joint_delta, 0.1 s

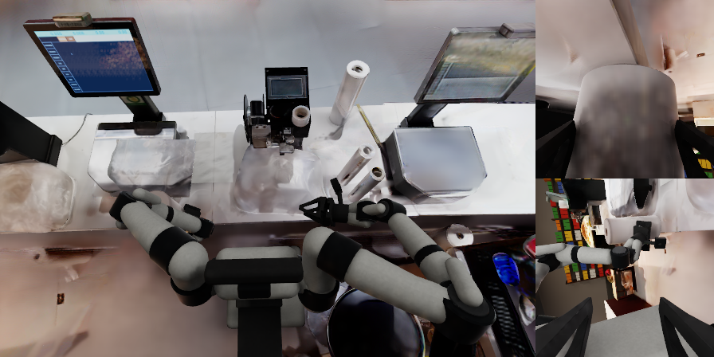R joints -57 120 -79 -139 112 48 -42, 191 -147 360, 18 92 -35, -8 -34 -94, 58. L joints -64 41 -127 -105 11 72 -4, 231 336 66, 26 57 -78, -94 32 -8, 84. Camera -15 -30 1208, 35 0 -94, -2 -100 -1

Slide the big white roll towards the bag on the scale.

R500500500500500500500501 L497500508503499498498498
